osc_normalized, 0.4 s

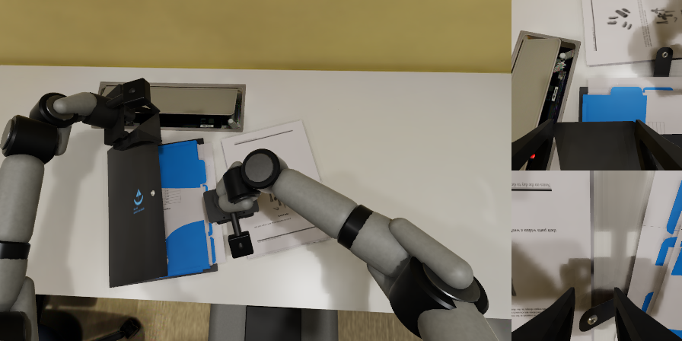R 397 98 52, -1 2 -100, -29 96 2, 31. L 542 261 172, 12 -62 -77, -98 -19 0, 65. Camera 259 10 801, 29 6 -95, 5 -100 -5

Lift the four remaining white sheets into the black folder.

[0.000, -0.029, -0.171, -0.001, -0.001, -0.001, 0.29, 0.000, 0.000, 0.000, 0.000, 0.000, 0.000, -0.22]
